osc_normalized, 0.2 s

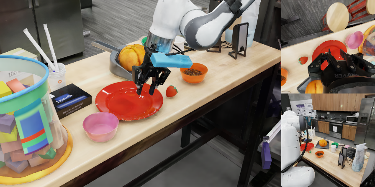R 447 502 111, 12 24 -96, 41 87 27, 45. Camera -157 1220 721, 55 -63 -55, -75 -66 0

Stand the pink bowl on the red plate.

[-0.016, 0.306, -0.048, -0.009, -0.002, -0.129, -0.03]
